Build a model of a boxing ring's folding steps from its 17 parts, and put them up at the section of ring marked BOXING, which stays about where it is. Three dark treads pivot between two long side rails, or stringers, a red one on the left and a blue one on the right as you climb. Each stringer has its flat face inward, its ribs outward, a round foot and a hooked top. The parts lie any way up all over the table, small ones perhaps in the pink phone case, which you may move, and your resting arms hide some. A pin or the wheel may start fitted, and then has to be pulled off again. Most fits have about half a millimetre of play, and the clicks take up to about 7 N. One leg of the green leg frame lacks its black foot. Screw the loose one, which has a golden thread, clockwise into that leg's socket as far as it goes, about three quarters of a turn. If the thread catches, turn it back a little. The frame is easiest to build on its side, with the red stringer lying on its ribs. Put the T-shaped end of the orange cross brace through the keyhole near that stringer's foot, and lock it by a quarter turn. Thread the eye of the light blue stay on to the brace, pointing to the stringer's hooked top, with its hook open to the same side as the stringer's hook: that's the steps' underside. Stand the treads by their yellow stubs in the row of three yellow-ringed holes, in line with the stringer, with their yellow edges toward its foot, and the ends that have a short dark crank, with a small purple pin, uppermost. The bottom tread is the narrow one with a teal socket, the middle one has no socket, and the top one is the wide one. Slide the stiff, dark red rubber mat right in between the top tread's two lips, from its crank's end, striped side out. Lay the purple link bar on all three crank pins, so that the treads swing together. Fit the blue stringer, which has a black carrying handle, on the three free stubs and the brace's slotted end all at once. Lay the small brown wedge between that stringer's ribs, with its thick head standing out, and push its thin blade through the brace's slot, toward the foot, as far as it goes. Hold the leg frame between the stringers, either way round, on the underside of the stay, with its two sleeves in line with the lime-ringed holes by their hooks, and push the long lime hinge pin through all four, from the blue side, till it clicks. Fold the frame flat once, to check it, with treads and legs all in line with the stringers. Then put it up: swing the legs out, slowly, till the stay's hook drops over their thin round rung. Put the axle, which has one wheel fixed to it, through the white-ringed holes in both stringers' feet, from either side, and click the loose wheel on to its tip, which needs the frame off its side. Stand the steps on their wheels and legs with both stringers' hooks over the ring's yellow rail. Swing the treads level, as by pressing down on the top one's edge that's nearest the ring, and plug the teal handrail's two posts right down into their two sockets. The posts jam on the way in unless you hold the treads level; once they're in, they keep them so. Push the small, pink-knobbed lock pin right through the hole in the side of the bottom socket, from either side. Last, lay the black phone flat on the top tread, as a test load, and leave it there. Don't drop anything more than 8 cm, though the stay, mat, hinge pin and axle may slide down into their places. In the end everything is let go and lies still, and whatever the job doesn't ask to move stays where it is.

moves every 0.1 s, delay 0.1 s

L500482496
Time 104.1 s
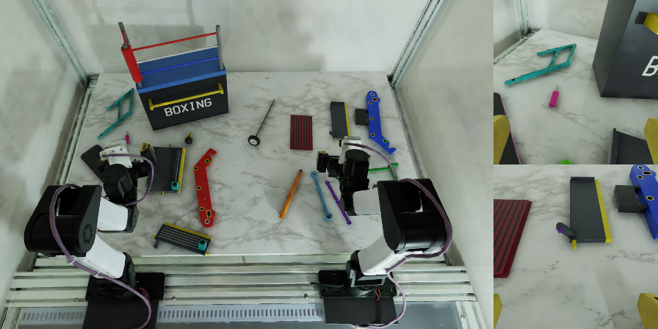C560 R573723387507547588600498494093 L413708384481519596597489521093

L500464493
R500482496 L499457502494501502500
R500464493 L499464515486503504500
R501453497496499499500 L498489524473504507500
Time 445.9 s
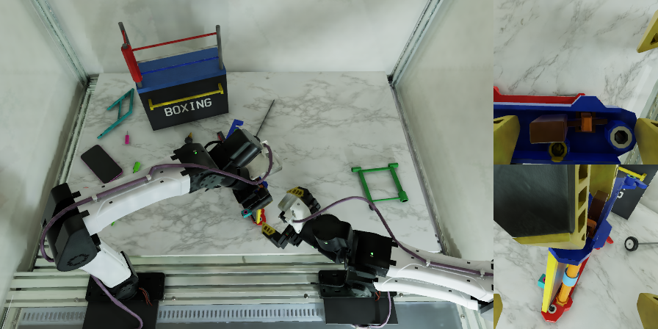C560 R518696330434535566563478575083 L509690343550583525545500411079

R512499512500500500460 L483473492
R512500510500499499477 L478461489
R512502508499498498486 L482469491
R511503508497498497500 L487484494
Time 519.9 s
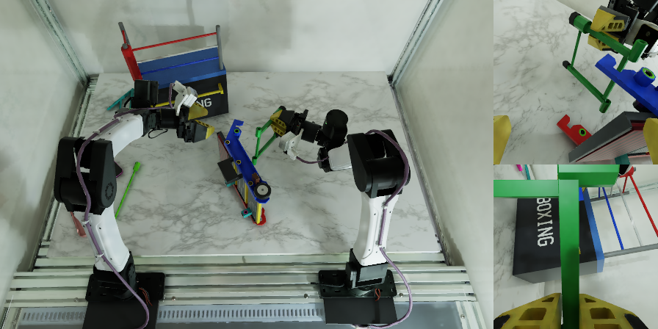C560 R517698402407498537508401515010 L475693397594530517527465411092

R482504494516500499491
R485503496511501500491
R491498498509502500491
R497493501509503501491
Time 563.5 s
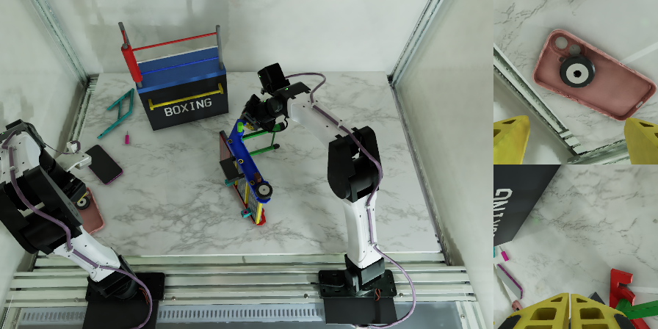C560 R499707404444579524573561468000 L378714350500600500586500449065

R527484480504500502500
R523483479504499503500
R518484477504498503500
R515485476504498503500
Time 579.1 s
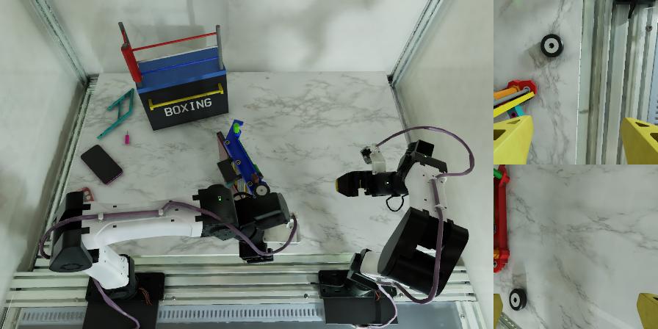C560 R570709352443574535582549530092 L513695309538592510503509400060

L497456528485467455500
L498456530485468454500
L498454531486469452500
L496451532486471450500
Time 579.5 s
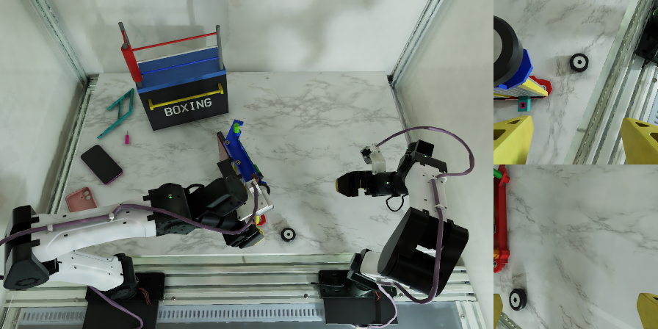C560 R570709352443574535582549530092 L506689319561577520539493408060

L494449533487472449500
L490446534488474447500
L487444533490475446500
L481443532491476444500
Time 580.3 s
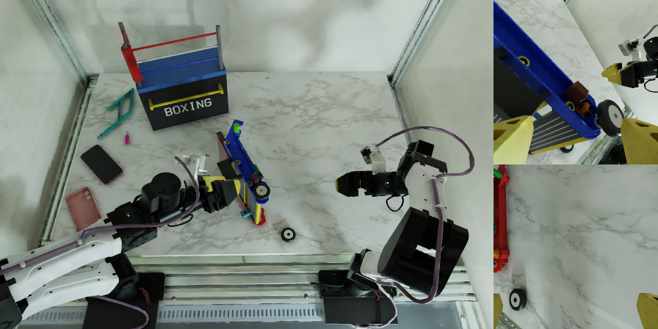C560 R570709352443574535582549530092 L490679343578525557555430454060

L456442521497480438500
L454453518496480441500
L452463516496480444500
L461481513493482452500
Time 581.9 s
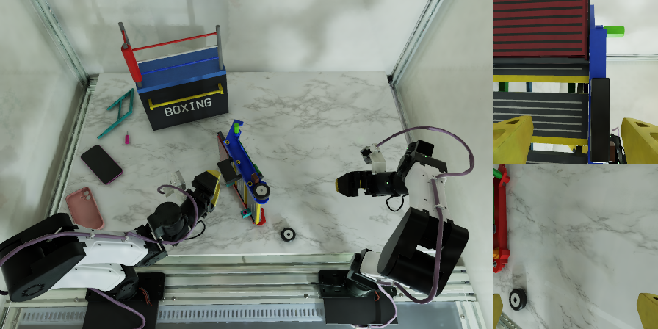C560 R570709352443574535582549530092 L481695352556507583507400503060

L496484498503500493500
L498488499502500495500
L499494499
hold
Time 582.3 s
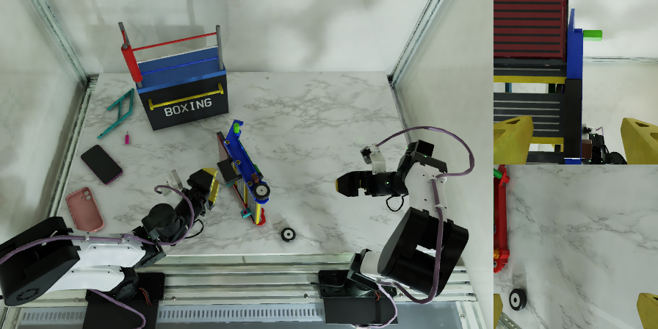C560 R570709352443574535582549530092 L480690351555499583499400500060

L500504500
L500504500
L501504500
L501503500
L501503500
L501503500
L501503500
L501503500
L501503500
L501503500
L500502500
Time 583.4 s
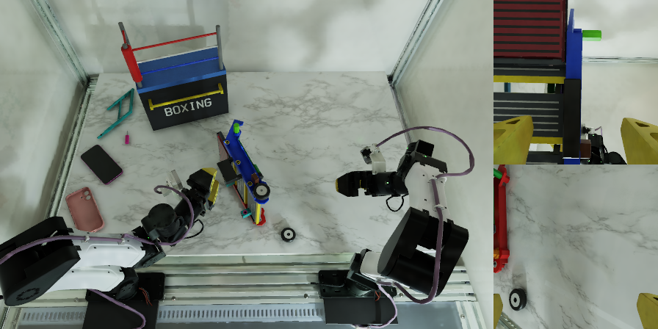C560 R570709352443574535582549530092 L480690351555500583499400500060

hold
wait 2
L505496503501501498500
L510493507503501497500
L515495510502501497500
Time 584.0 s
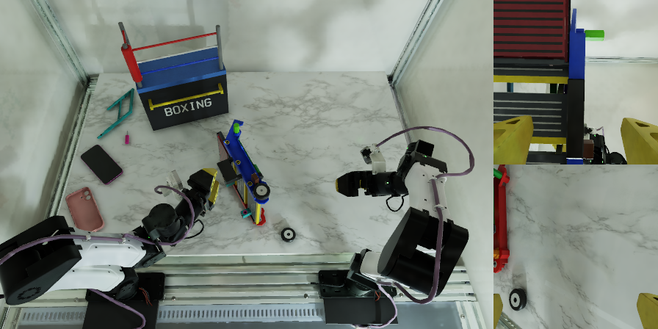C560 R570709352443574535582549530092 L481692351555501583501400501060

L519490512503502496500
L516480510504502494500
L514477511505502493500
L513479511505502494500
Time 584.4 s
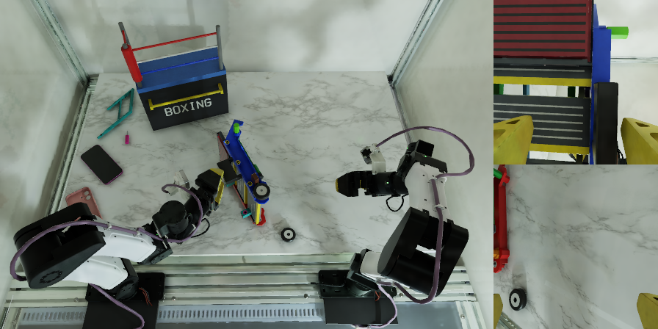C560 R570709352443574535582549530092 L484696354555505583505400503060

L512482510504502495500
L512482510504502495500
L511481510504502495500
L511482511504502495500
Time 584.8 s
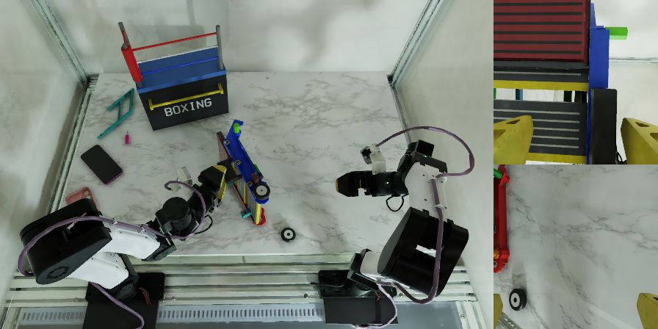C560 R570709352443574535582549530092 L486695356555505583504400503060

L511483511504501495500
L510484511504501495500
L510484512504501495500
L508483510504501495500
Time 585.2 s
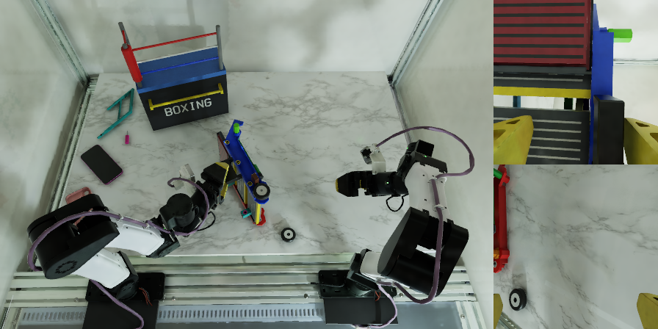C560 R570709352443574535582549530092 L487696358554506584505400504060

L507481507504501495500
L507481505504502495500
L507482505504502495500
L507482504504502495500
L506483504504502495500
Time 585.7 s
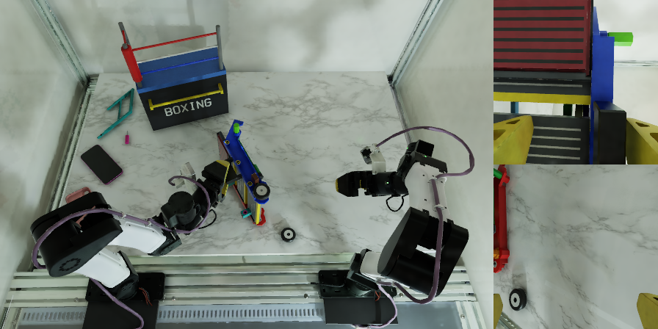C560 R570709352443574535582549530092 L487695360554505584504400503060

L505485503503501496500
L503491502502501497500
L502495501
L501498500
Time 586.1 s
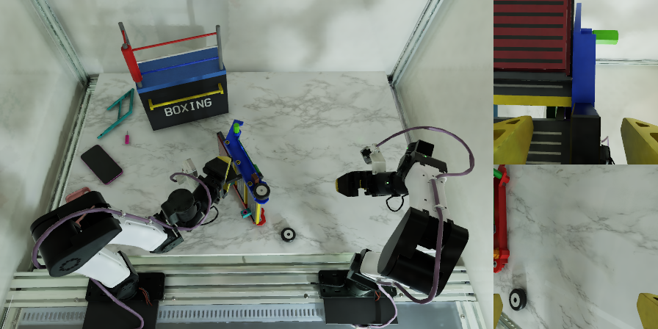C560 R570709352443574535582549530092 L489692361555501584501400501060

hold
hold
L500501500500500500460
L500501500500500500460
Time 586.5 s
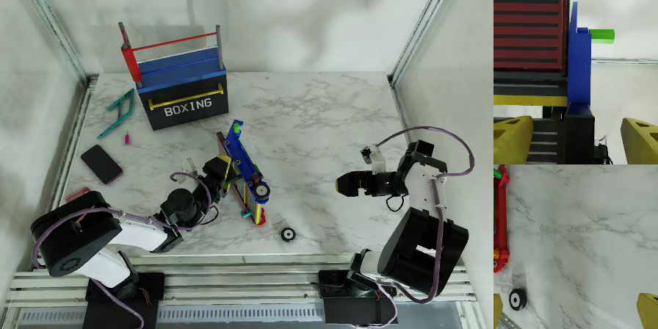C560 R570709352443574535582549530092 L489691361555500583500400500051

L500501500500500500460
L500501500500500500478
L500501500500500501487
L500501500500500501487
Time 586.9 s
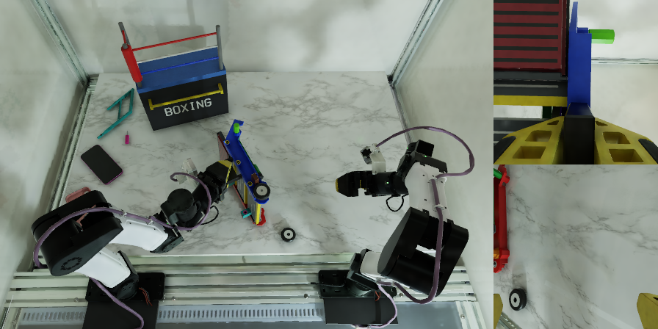C560 R570709352443574535582549530092 L489691361555500583500400500014

L500501500500500501487
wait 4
R490500490497498507500 L499505500497500504490
R480499480494495514500 L499509500495500507490
R475501475491494518500 L499504500495500507490
R473502472489494520500 L499498499495500506490
R475503473489495520500 L499491499496500504490
R476502473489495519500 L499484499498500501490
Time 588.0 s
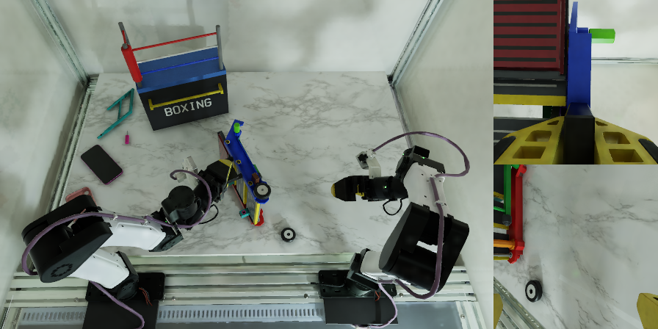C560 R565710348433569528574560530092 L489690361555504583505400502014

R476502474490496519500 L496473501500498497490
R476501474490496519500 L493463503503495493490
R476501474490496519500 L495451503506493489490
R477500475490497519500 L497439502509492484490
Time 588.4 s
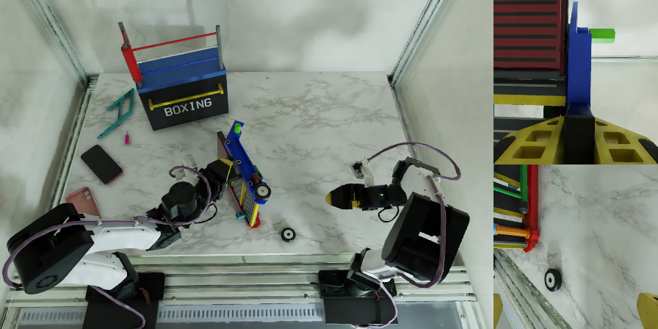C560 R560713342424562519565571528092 L489690360556510583510401505014

R477499476489497519500 L504440498510492483490
R477498476489497520500 L510441493510494482490
R478500474486498519500 L515442490511495480490
R479502472483498517500 L518443490511495480490
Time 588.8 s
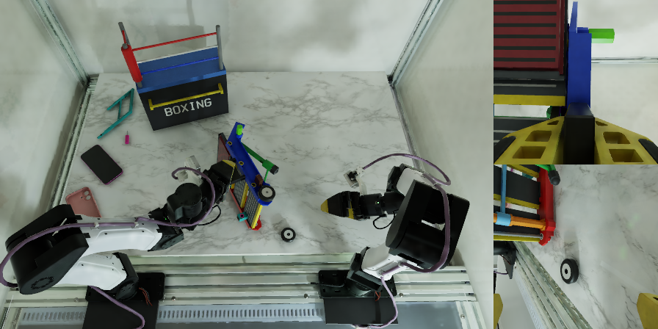C560 R555716336416552512554581524092 L492689358554512583513401506014

R484498478486499513500 L519443492511495479490
R489494486490500510500 L519443492510495478490
R492490492494500508500 L519443491510495478490
R492490492494500507500 L519443490510495478490
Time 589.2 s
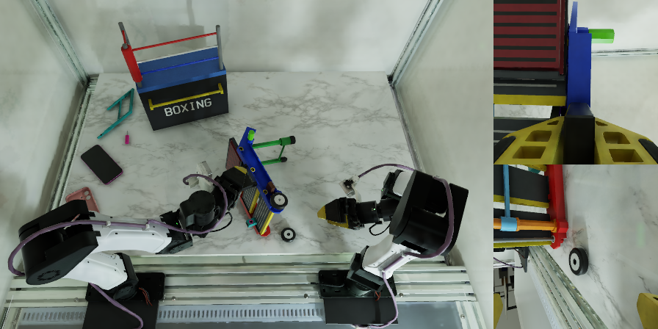C560 R553718332412547507548586517092 L499689354554512583515401505014

R492490492493501507500 L520442489510497476490
R492490492493501507500 L519441489509498475490
R493491492493500507500 L515440491509499474490
R494493493494500505500 L510445494508499475490
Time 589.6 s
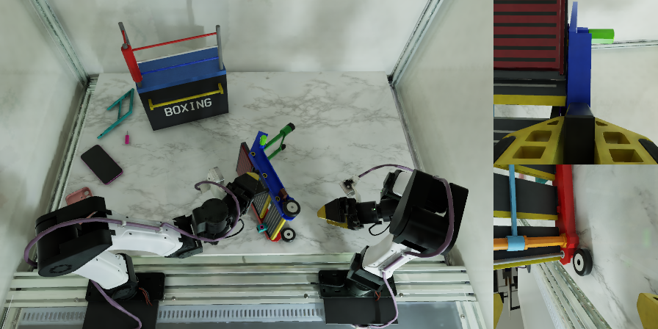C560 R552717331411545506545588516092 L507689349556510582514401503014

R496495495496500503500 L506449497508498476490
R498496497 L503450500507497476490
R499498498 L502452500507497478490
L500455500506496480490
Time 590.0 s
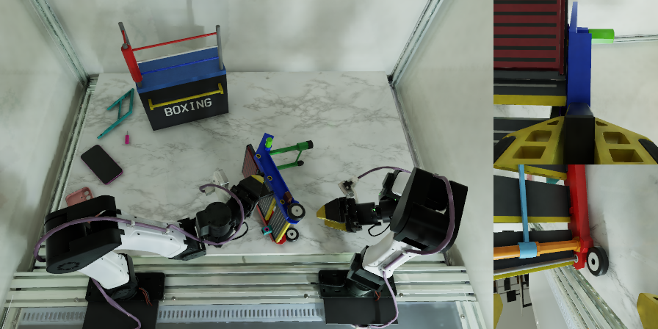C560 R550716330409541505542590512092 L509689348558508581512401502014

L500458500506496481490
L500461501505496482490
L500464501505497483490
L499465501505497484490
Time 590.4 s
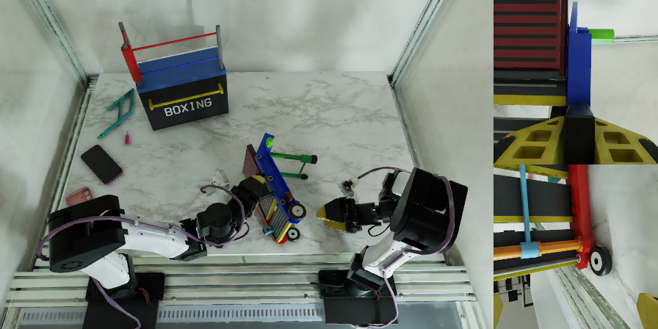C560 R550716330409541504542590511092 L510689348558507581511401501014

L499464501505497484490
L499464501505497484490
L499464501505497484490
L499464501505497484490
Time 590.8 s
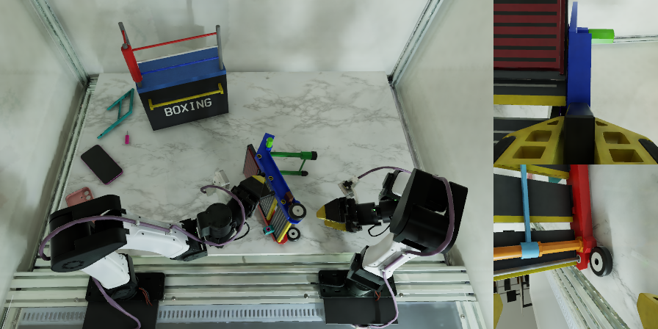C560 R550716330409542505542590512092 L510689348558507581510401501014

L498464501505497484490
L498465501505497485490
L499465501504497485490
L499465501504498485490
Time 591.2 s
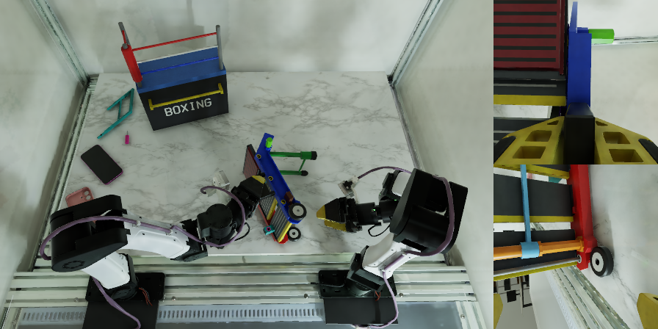C560 R550716330409542505542590512092 L510689348557506582510401501014

L499466501504499485490
L499469501504500486490
L499474500503500488490
L499479499503500490490
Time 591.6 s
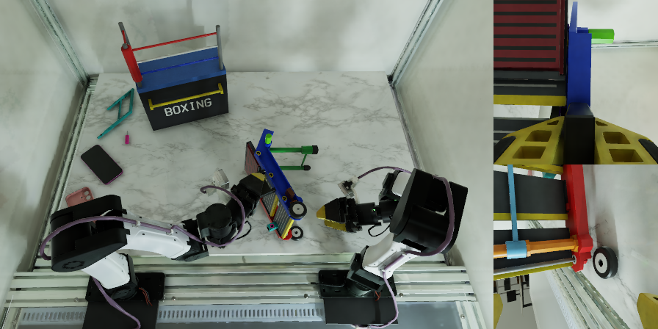C560 R550716330409542505542590512092 L510685348555502583505400499014

L499484499502500492490
L499488499501501495490
L500493499501501497490
L500495499
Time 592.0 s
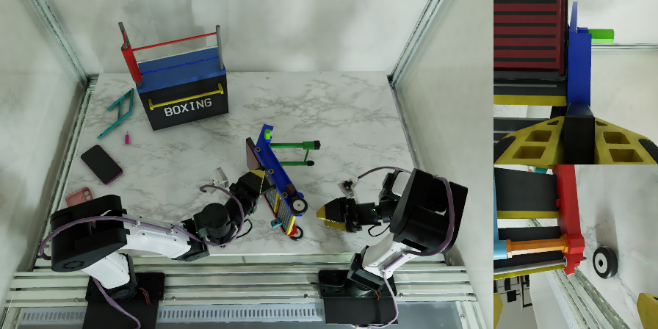C560 R550716330409542505542590512092 L509682349555497584499400497014

L500495499
L500496499
L500496499
L500496499
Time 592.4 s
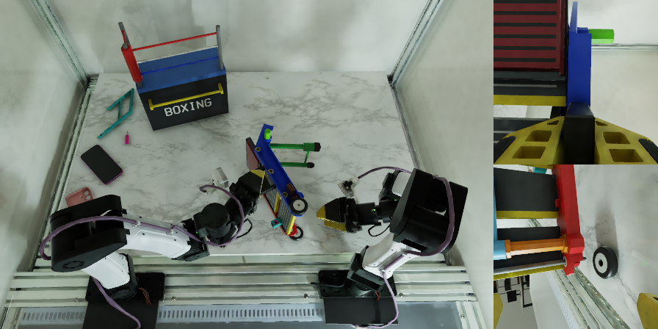C560 R550716330409542505542590512092 L509682349555497584499400497014

L500496499
L500497499
hold
hold
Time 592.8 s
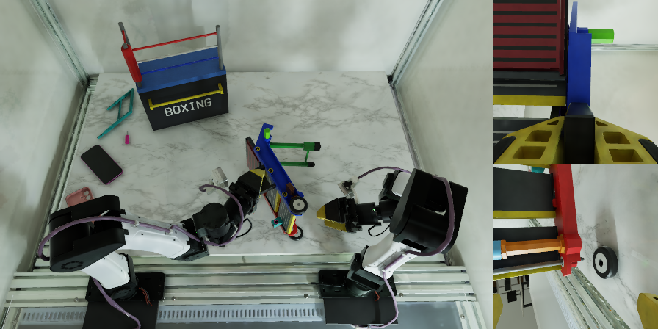C560 R550716330409542505542590512092 L509681349555496584498400497014

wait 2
L503500500
L505500500
L507500501
L509501501
L511503502
L512506502
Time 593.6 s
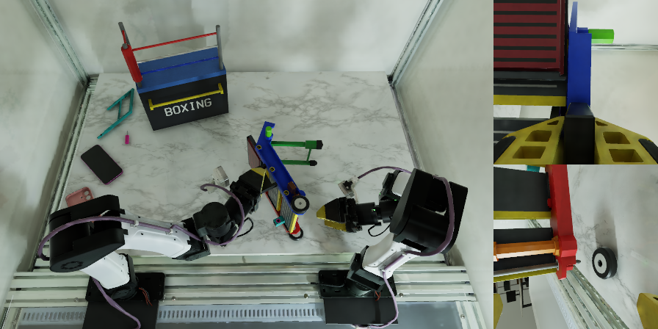C560 R550716330409542505542590512092 L510679349555494583496400496014

L512510502499500501490
L512512502
L510516502499500503490
L508519502499500504490
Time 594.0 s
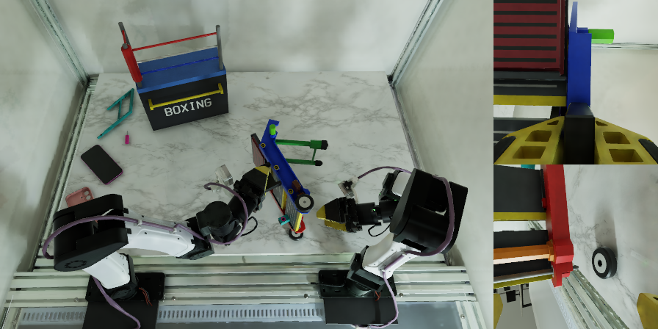C560 R550716330409542505542590512092 L513677349555493583494400495014

L506520502498499504490
L505518502498499504490
L504516502499499503490
L504515502499499503490
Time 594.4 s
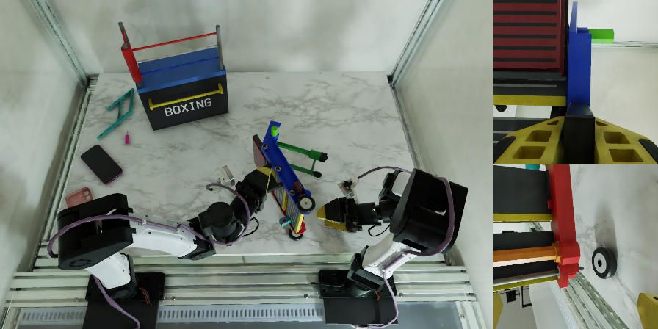C560 R550716330409542505542590512092 L514679348556493583494400496014

L504515503499499503490
L503515503499499504490
L503514503499499503490
L502513502499499503490
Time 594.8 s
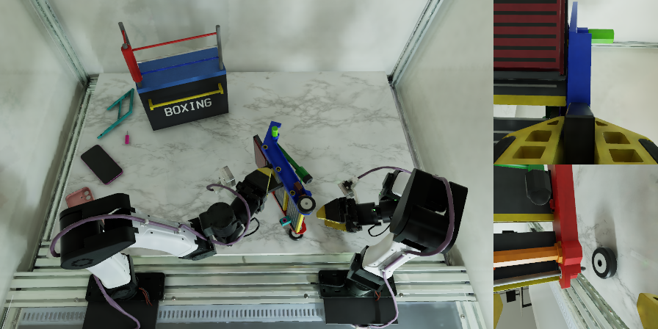C560 R550716330409542505542590512092 L514680349556494583495400496014

L501508502
L500502501
hold
hold
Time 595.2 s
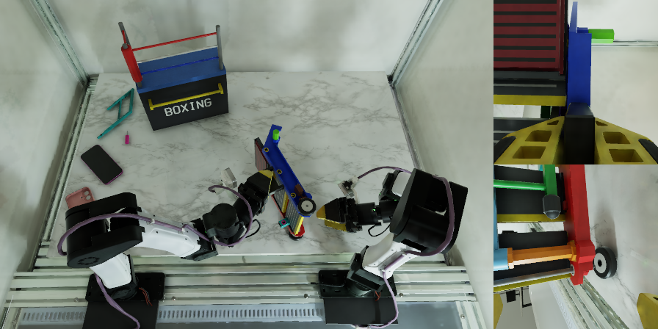C560 R550716330409542505542590512092 L515683349556496583497400497014

hold
L499499501
L499499502500500499490
L499500502
L499501503
L499503502
L499504502
L499505502
L499506502
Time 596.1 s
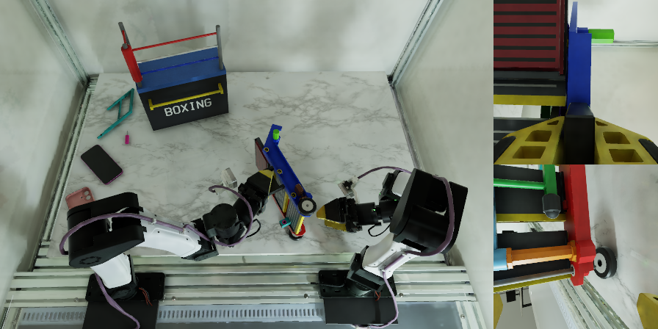C560 R550716330409542505542590512092 L515683349556495583497400496014

L498508502
L498510502499500501490
L498508502
L497507502
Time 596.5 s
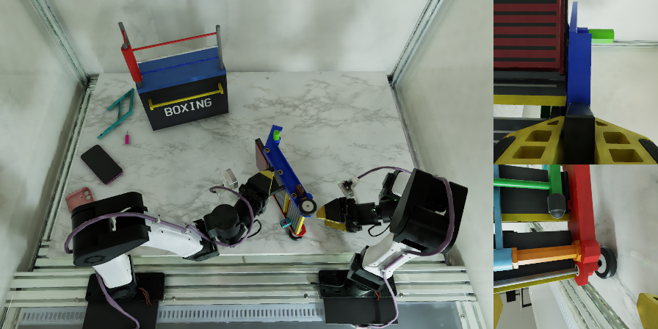C560 R550716330409542505542590512092 L515684349556495583497400496014

L497506501
L497506501
L497506501
L497506501
L497506501
L497506501
L497505501
L498505500
L498505499
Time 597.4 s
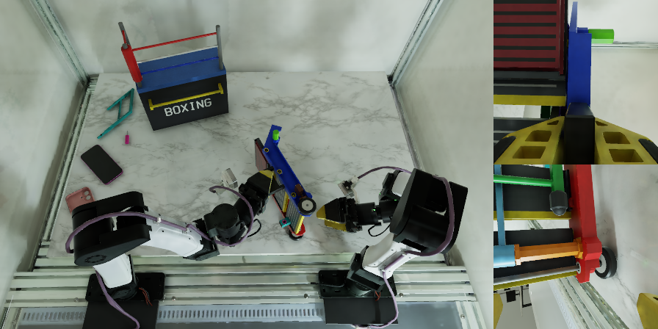C560 R550716330409542505542590512092 L515684350555495583497400497014

L499504499
L500503499
hold
hold
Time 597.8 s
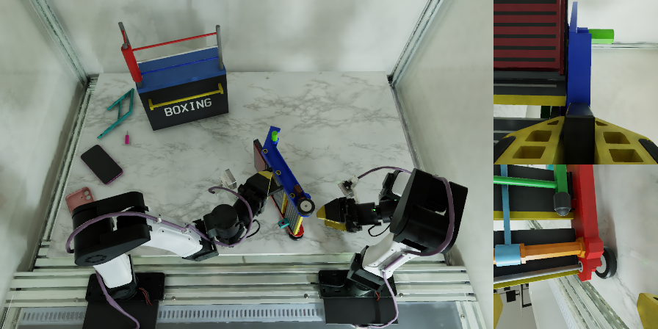C560 R550716330409542505542590512092 L514685350555496583497400497014

hold
L500499498
L500499498501500499490
L500500497
L501500497
L501501496
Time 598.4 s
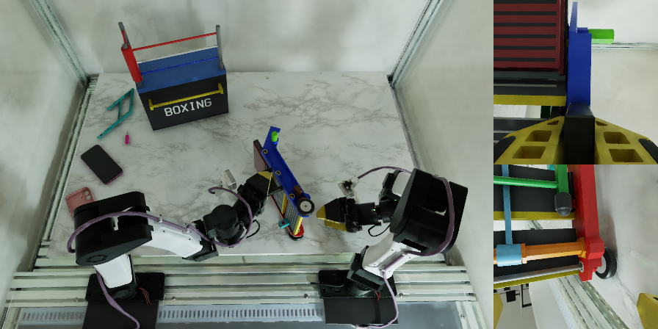C560 R550716330409542505542590512092 L514686350555496583497400497014

L501502495500501501490
L501501496
L500501497
L501500497
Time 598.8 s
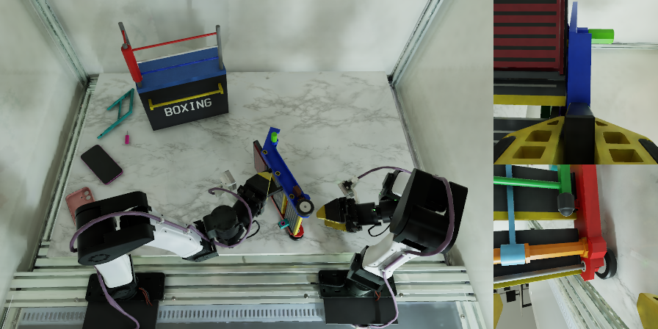C560 R550716330409542505542590512092 L514687349555496583497400497014

L501500497
L501500497
L501500497
L501500497
L501500497
L501500497
L500500498
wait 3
